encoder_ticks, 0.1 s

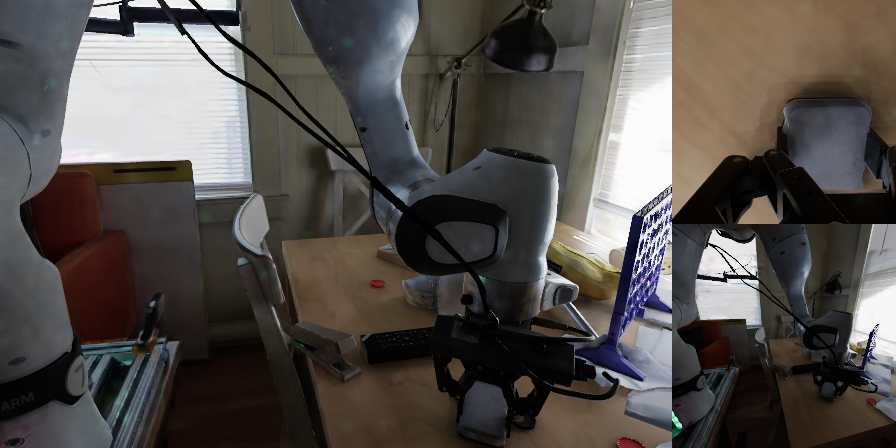R joints 4 27 -4 -131 4 158 -59, 523 -1 13, 0 1 -100, -84 55 1, 55. Camera 264 -425 430, 15 94 -31, 99 -16 0
2091,2353,2004,555,2090,3846,1378,55

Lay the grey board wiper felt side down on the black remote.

2092,2347,2004,552,2090,3844,1378,15
